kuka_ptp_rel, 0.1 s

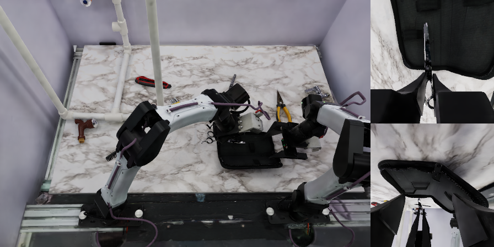R joints -10 89 46 -51 -20 76, 226 -250 50, 0 35 -94, -100 -5 -1, 84. L joints -54 121 95 -44 16 34, 249 -81 69, -2 -42 -91, -100 2 2, 11. Camera -193 82 942, 50 -2 -86, -2 -100 1

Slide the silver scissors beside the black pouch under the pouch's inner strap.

R: PTP_REL {A1 0.02, A2 0.63, A3 -0.86, A4 1.74, A5 -0.04, A6 0.04}
L: PTP_REL {A1 0.02, A2 0.02, A3 0.00, A4 0.01, A5 0.01, A6 0.05}
L: GRIP(5.2)
